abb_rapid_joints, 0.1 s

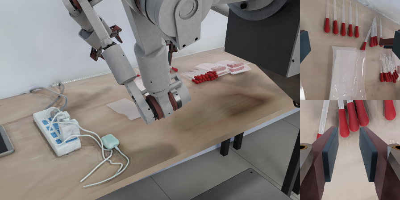R joints 157 -101 -118 -43 20 105 43, 604 -73 63, 7 -2 -100, -27 -96 -1, 22. L joints -107 -110 92 -121 -16 104 -23, 574 187 179, 47 -57 -67, 1 -75 66, 77. Camera -372 612 569, 74 -45 -50, -53 -85 -1
T_ROB_R: MoveAbsJ [157.2,-100.8,-117.9,-43.3,19.7,104.6,43.5], vmax, fine, tool0;
T_ROB_R: g_MoveTo 21.9;
T_ROB_L: MoveAbsJ [-107.4,-110.0,91.7,-120.6,-16.1,104.4,-22.5], vmax, fine, tool0;
T_ROB_L: g_MoveTo 77.4;

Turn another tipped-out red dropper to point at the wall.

T_ROB_R: MoveAbsJ [158.9,-105.8,-116.7,-39.8,16.8,104.6,53.5], vmax, fine, tool0;
T_ROB_R: g_MoveTo 22.9;
T_ROB_L: g_MoveTo 77.8;
